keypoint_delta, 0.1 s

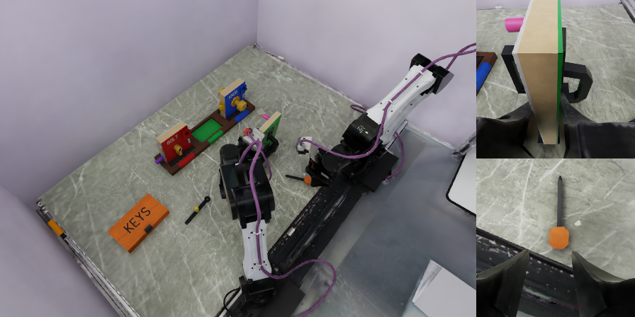R 255 875 492, -54 83 13, 29 3 96, 54. L 84 839 603, 62 4 78, 78 6 -62, 20. Camera 939, 0 84 54, 100 0 0

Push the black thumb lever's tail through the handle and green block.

R505505504501501513502498504 L499502500485499512516501488
